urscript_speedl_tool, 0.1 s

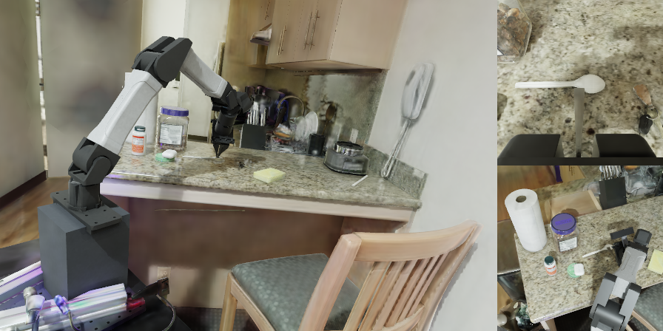R -69 293 1054, -16 75 64, 98 4 19, 4. Camera 351, 4 29 96, 99 -15 0

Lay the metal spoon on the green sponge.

speedl(in_tool([-0.022, 0.234, -0.035, -0.64, 0.04, 0.67]), a=5)
rq_move(255)
